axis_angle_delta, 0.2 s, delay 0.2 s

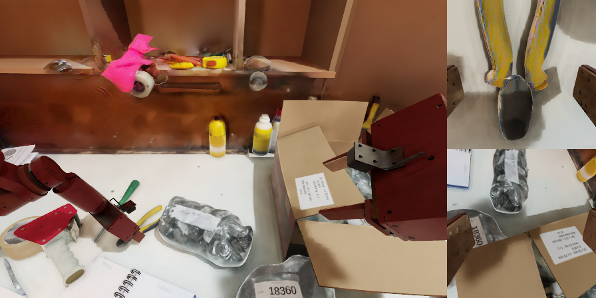R 399 -163 323, 47 48 -74, 88 -33 34, 74. L 547 251 30, 28 -20 -94, -61 -79 -1, 74. Base. Camera 170 -2 535, 84 0 -54, 0 -100 1

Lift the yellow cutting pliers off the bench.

right position: 0.0 0.0 0.0
left position: 0.4 -0.6 -1.5; rotation: -0.95 0.26 0.19 0.5; gripper: 3.4
base: 0.0 0.0 0.1
